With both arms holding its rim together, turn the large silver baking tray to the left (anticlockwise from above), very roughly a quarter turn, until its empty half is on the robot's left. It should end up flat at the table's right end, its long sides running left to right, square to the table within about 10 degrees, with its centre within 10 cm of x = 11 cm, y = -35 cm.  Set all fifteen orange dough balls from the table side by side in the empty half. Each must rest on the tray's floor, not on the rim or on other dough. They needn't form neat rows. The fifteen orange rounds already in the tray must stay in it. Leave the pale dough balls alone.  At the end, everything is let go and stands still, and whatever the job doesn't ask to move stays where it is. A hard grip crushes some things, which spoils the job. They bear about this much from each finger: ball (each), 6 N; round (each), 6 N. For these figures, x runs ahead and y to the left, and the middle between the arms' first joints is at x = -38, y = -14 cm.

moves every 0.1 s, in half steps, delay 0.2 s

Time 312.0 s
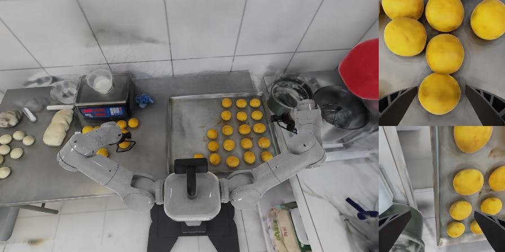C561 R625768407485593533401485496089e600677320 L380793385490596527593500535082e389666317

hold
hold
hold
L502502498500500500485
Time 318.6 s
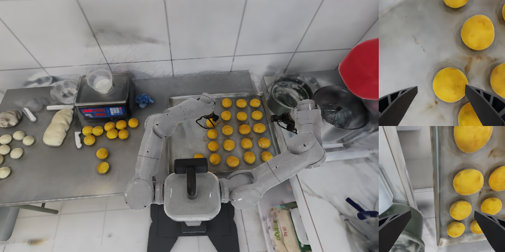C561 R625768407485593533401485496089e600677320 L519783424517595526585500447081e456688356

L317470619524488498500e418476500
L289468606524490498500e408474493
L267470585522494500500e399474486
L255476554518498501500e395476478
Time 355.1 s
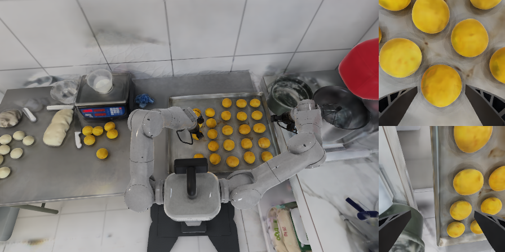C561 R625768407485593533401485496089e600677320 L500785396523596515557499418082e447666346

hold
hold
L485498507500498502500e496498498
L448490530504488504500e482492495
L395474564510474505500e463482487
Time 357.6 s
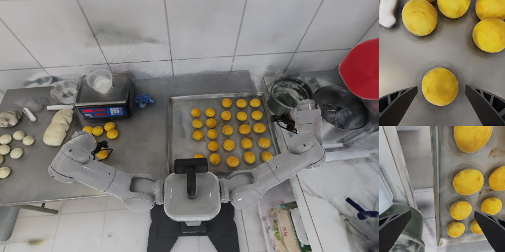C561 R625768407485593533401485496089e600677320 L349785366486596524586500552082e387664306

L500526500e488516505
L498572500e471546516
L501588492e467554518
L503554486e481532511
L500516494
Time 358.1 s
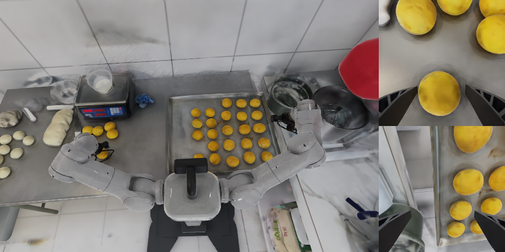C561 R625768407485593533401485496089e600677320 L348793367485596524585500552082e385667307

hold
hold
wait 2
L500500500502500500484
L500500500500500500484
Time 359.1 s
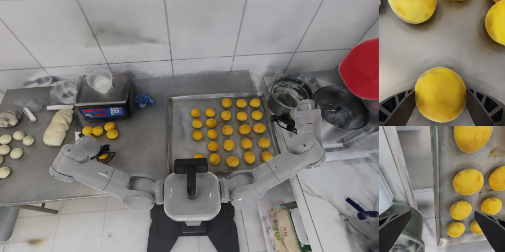C561 R625768407485593533401485496089e600677320 L348797366486596524585500552066e383671308

hold
L500500500500500500495
L500502500500500500495
L500500500
hold
hold
L500500500500500500509
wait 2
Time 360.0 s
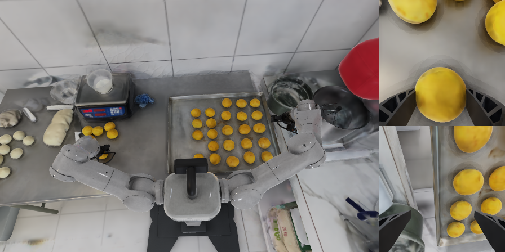C561 R625768407485593533401485496089e600677320 L348797366486596524585500552065e383670308

L500474500500500500505
L500448500
L508424507500500502507
L518418505
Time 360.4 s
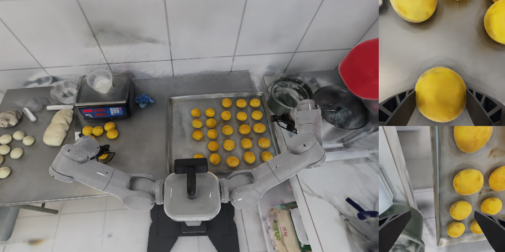C561 R625768407485593533401485496089e600677320 L349795365486596523585499552065e384669307

L510446505
L500478504
hold
hold
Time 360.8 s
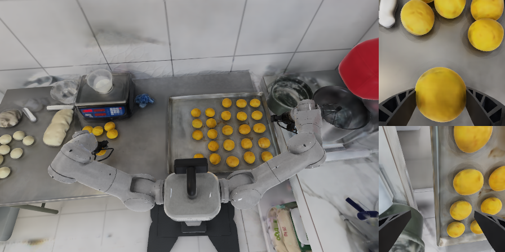C561 R625768407485593533401485496089e600677320 L351783366486596524585500552064e389661305

hold
L503492508502502500500e504496500
L516478533504508502500e512490507
L535458569508516507500e527480518
L561442599511524511500e542472529
L591432617511532513500e555466538
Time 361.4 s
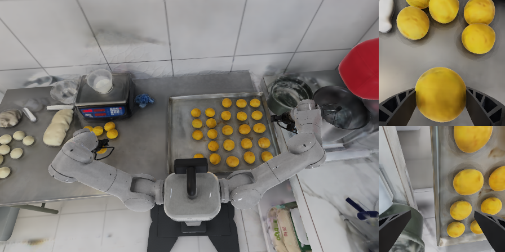C561 R625768407485593533401485496089e600677320 L353780371486595526587500549064e391659306

L627432626511540513500e567464545
L663438627511548513500e578466550
L702454614507554513500e590472555
L736476592503558510500e598478558
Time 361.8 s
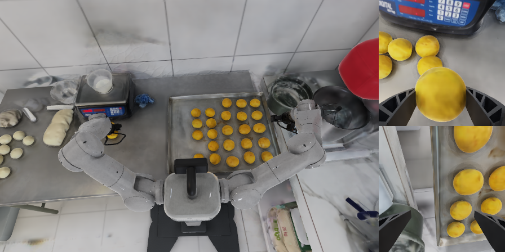C561 R625768407485593533401485496089e600677320 L375766395486591538596504526064e403653313

L762502560499562508500e604486558
L775526521494562506500e608496554
L776548479490562503500e609504548
L761564439488560503500e605512542
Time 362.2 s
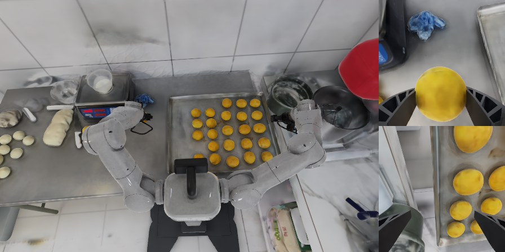C561 R625768407485593533401485496089e600677320 L424762411498590544598510485064e422649324

L740576404484558501500e600518536
L709576383482552501500e590522529
L672570377482544501500e579524522
L633558386484536499500e563522515
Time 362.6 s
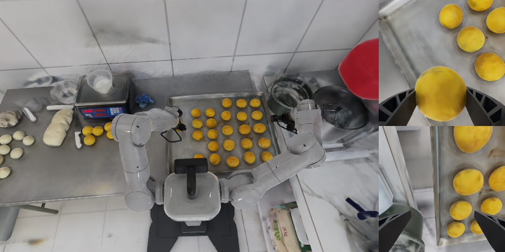C561 R625768407485593533401485496089e600677320 L476774398513593533584507446064e442651331

L591544407486526499500e547518510
L553526442492516499500e528512506
L522510478498506500500e510506503
L504504496
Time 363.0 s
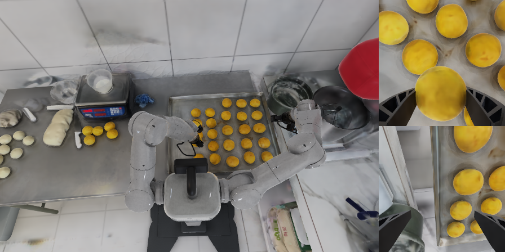C561 R625768407485593533401485496089e600677320 L500784378520596520569500428064e454654334

L502502498
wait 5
L500512500
L502524500
L500530500498500500500e483526533
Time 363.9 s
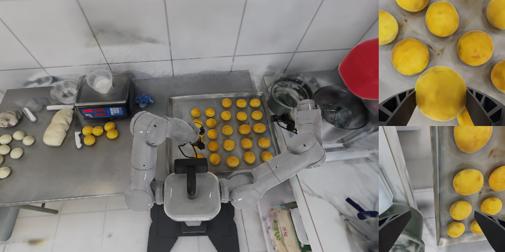C561 R625768407485593533401485496089e600677320 L502786376521596519568500427064e455656336

L500528502e475528534
L502528498
L502528498
L498524502
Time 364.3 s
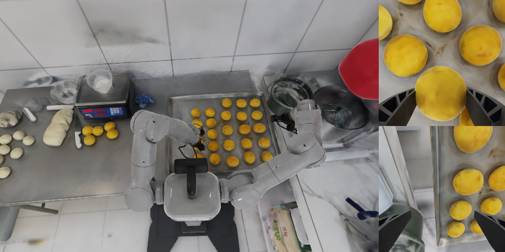C561 R625768407485593533401485496089e600677320 L502791376520596519568500427064e453660340

L498520502e487520519
L498516502e483518519
L502508498498500498518
L502502500500500500518
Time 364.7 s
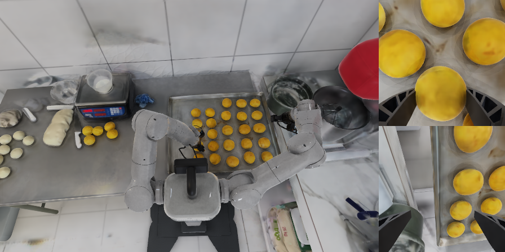C561 R625768407485593533401485496089e600677320 L502796376520596519568500427064e453663343

L502472502500500500510
L500448502
L489432509
L479432508
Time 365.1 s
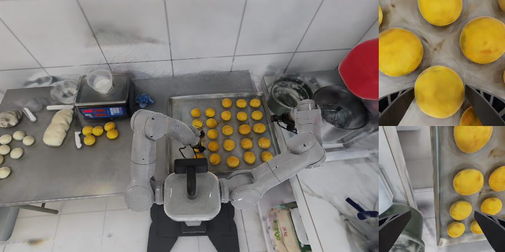C561 R625768407485593533401485496089e600677320 L502793375520596518568499427081e451663343

L485456509e467478481
L498482506e480494497
hold
hold
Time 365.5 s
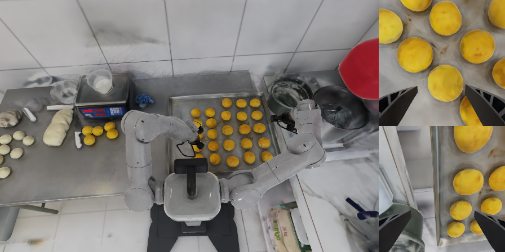C561 R625768407485593533401485496089e600677320 L500783377520596519568500427081e446656338

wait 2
L487496517500496498500e488500501
L457482563504482496500e466500501
L406466623508464495500e438502503
L347454665511448493500e410508499
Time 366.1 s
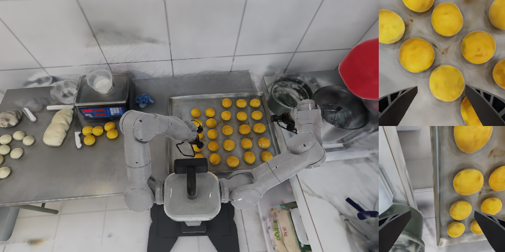C561 R625768407485593533401485496089e600677320 L498782379521596519570499429081e442657338

L280454674511434493500e388514496
L218466653508424495500e375524487
L169486605502420494500e369534476
L292500548500452496500e421524484
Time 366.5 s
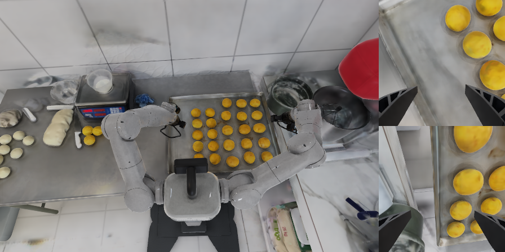C561 R625768407485593533401485496089e600677320 L462774411514594532592500461081e425659338

L285514510498454498500e423530478
L217530475494440500500e406540467
L286526472496454502500e432532473
L326534447494462500500e444532474
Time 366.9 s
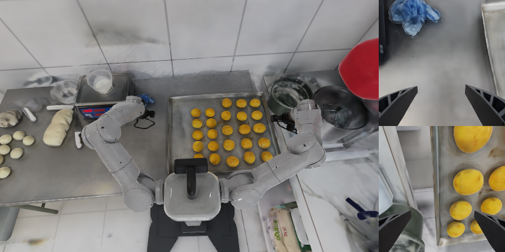C561 R625768407485593533401485496089e600677320 L410775420502594535600498501081e406664334

L299542421490456499500e438538467
L297550400488456501500e438540465
L387532433494474500500e464526477
L458512475498490498500e487510491
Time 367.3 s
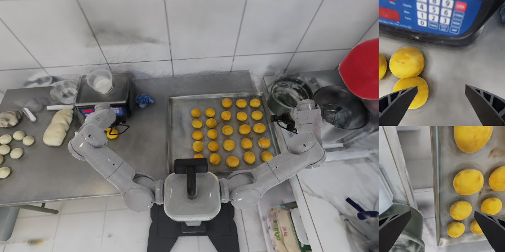C561 R625768407485593533401485496089e600677320 L367782407491596528595500532081e393671328

L492500497
L498498502
L498500500
hold
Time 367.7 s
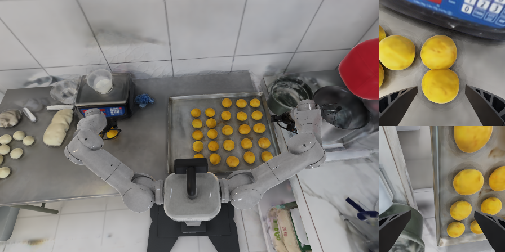C561 R625768407485593533401485496089e600677320 L358785401490596525592499539081e389675325

L498524502e499512510
L498570504e498538530
L500586500e497548534
L503554492e499528518
L500516496
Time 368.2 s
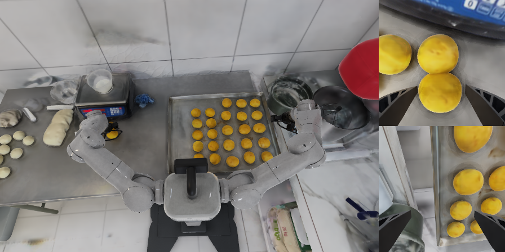C561 R625768407485593533401485496089e600677320 L357793402489596526592499539081e389678328

hold
hold
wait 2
L502500502502500500487
L502500500500500500487
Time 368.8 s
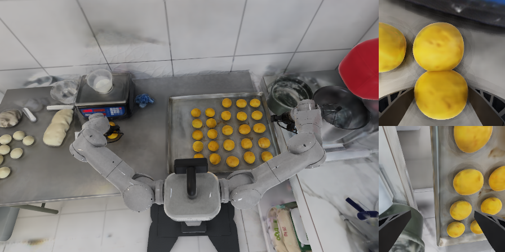C561 R625768407485593533401485496089e600677320 L357797401490596525592500539081e389681330

L502500498500500500493
hold
hold
hold
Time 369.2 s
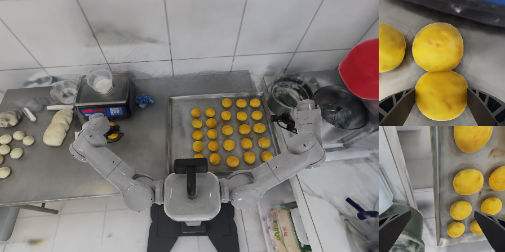C561 R625768407485593533401485496089e600677320 L358797401490596526592499539072e389681330

hold
L498474500
L498448500
L508426503
L520418503
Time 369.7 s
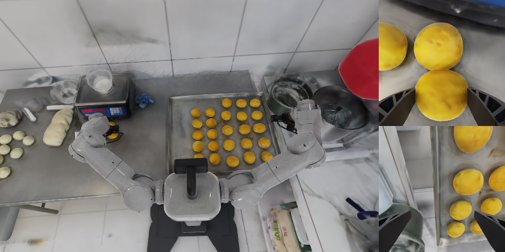C561 R625768407485593533401485496089e600677320 L358795401490596525592499540072e389679329

L518446505
L506478506
hold
hold
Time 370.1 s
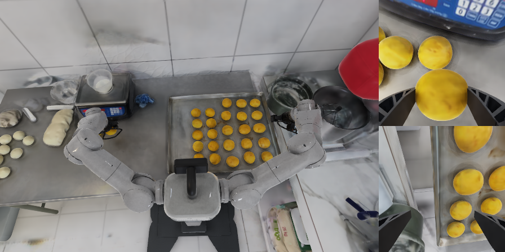C561 R625768407485593533401485496089e600677320 L360783401490596526592499539072e390672324

hold
L520500505498506500500e506496504
L573500522498524500500e515492511
L646504537498548502500e527486520
L712506538498568502500e540480529
L761508520498584500500e550478534
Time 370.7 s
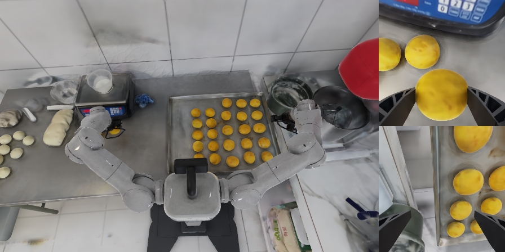C561 R625768407485593533401485496089e600677320 L370783403492596526596500528072e392671326

L794508488498596500500e557478536
L801508448498604500500e561478537
L788506407498606498500e564482533
L750506378498598498500e560486529
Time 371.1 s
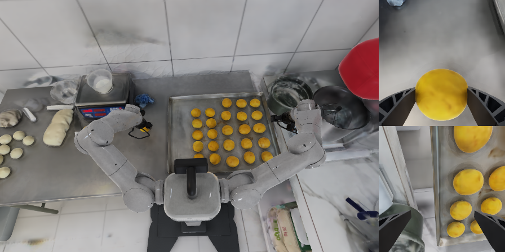C561 R625768407485593533401485496089e600677320 L423784405508596526594501467072e402666332

L702506369498586498500e552490524
L645506383498568498500e541494519
L582504422498542498500e525496510
L533502466500516498500e512498505
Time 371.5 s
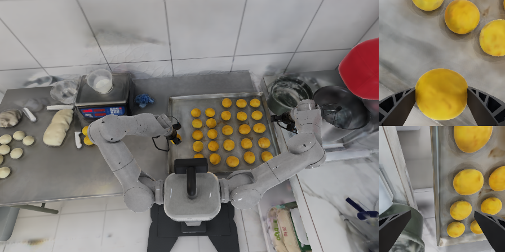C561 R625768407485593533401485496089e600677320 L473785380524596513549500413072e413663337

L507500492
hold
hold
hold
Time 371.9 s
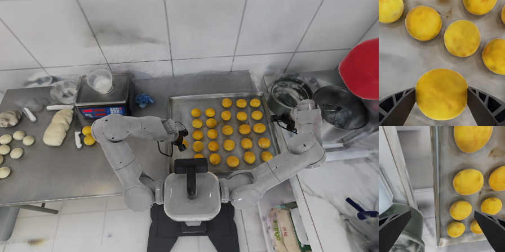C561 R625768407485593533401485496089e600677320 L477785375525596512543500410071e415663338

L502512500
L504524502
L502532500
L502530498
L500530498
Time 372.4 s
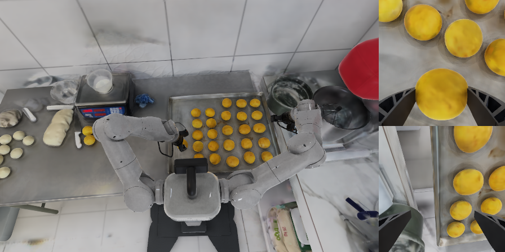C561 R625768407485593533401485496089e600677320 L478788376526596512543500410071e416664340

L500532498
L500528498
L500522498
L500516500
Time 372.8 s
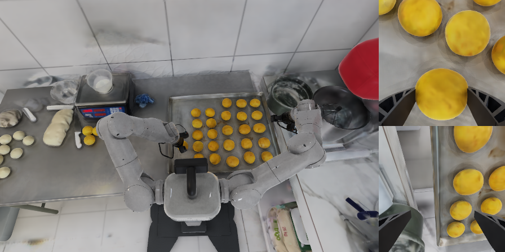C561 R625768407485593533401485496089e600677320 L478793376526596512543500410071e417668343

L500510500500502502511
L500506500500502502511
L500476500500500500506
L498450500
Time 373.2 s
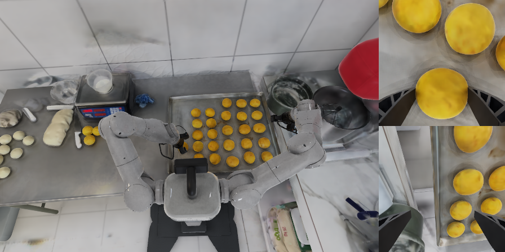C561 R625768407485593533401485496089e600677320 L478796376525596512543500409081e417668344

L491434507
L483432511
L487458509
L494486506
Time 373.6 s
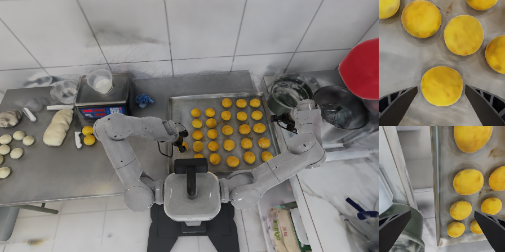C561 R625768407485593533401485496089e600677320 L477787375525596511542499409081e416664340

hold
hold
hold
L499498516502496498500e498504502
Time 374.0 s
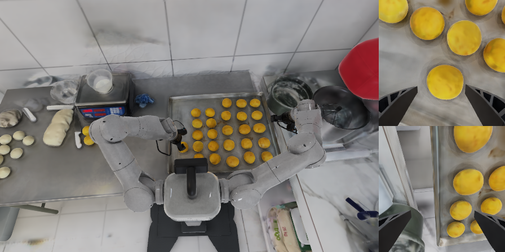C561 R625768407485593533401485496089e600677320 L476783376526596512543500410081e414662337

L496490558509480493500e486512503
L481478615515458485500e472524504
L454468659521438482500e458534505
L407464690526420480500e448544502
L351468693524404480500e442554500
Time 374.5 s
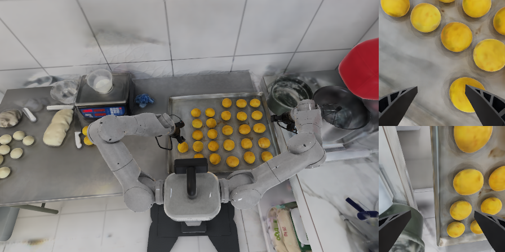C561 R625768407485593533401485496089e600677320 L472780393528593526561504421081e410665337

L286478676519392481500e436560495
L233494634513384485500e437564489
L196514573505380488500e437564481
L190532509499382490500e442562478
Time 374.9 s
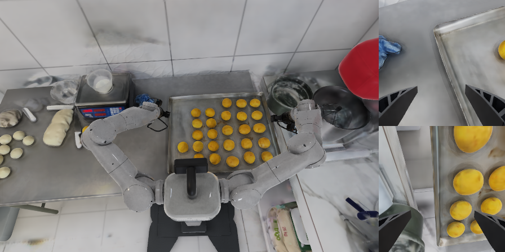C561 R625768407485593533401485496089e600677320 L437773431508583555598502482081e398675336

L207546454493390491500e448558474
L248550415489402491500e456550473
L299546399488418493500e466542475
L360538409488438493500e475532480
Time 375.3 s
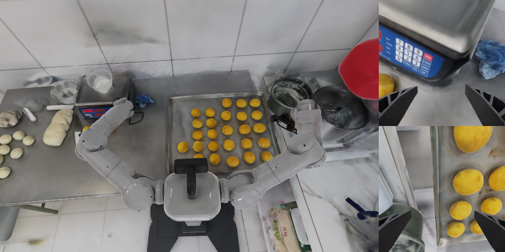C561 R625768407485593533401485496089e600677320 L376779430469585544579498561081e387687332

L420524440492464495500e485520489
L470510478498486498500e494508496
L494504496
hold
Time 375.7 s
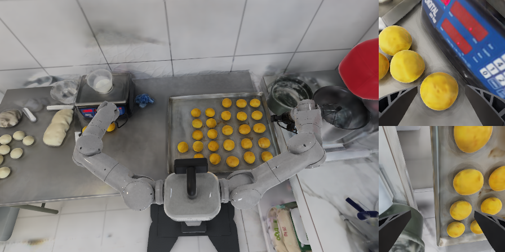C561 R625768407485593533401485496089e600677320 L351785415460588524552500586081e383692328

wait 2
L500526500e503510508
L498572502e508530523
L500586498e510538527
L503552492e507522515
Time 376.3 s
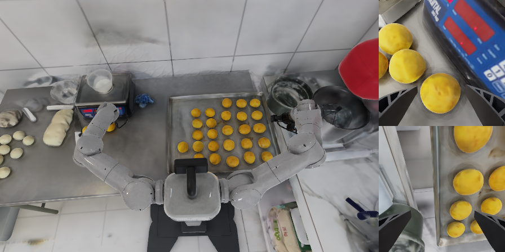C561 R625768407485593533401485496089e600677320 L350789416460588525550499586081e383694329

L504514498
hold
hold
hold
